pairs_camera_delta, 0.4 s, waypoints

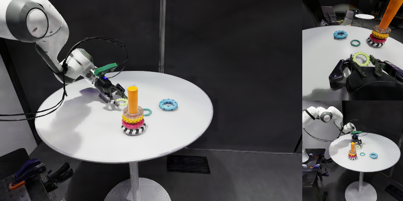R -143 6 908, 74 65 -14, -49 39 -78, 66. Camera 482, 0 -88 -48

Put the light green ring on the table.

position x=+6 y=+15 z=+21 rotation rx=+1.4 ry=+1.2 rz=-0.7 grip=-40
